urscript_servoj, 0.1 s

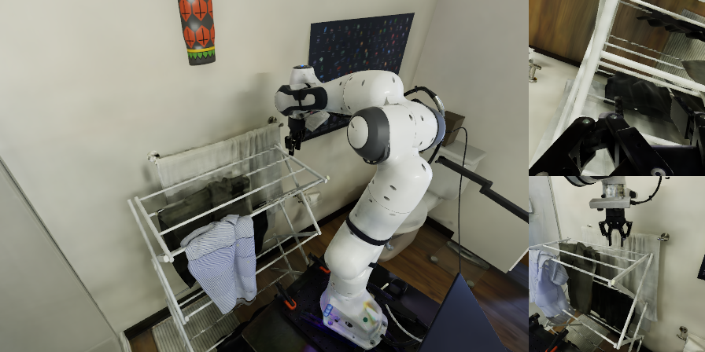R joints 3 -12 -31 -121 -7 113 -35, 446 -254 346, 3 -1 -100, -17 99 -1, 46. Camera -177 556 964, 56 -57 -60, -71 -70 0
servoj([0.0571, -0.2084, -0.5361, -2.1118, -0.1181, 1.9715, -0.6138])
rq_move(117)

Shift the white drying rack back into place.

servoj([0.0326, -0.0494, -0.5807, -1.9597, -0.0263, 1.9357, -0.5486])
rq_move(116)
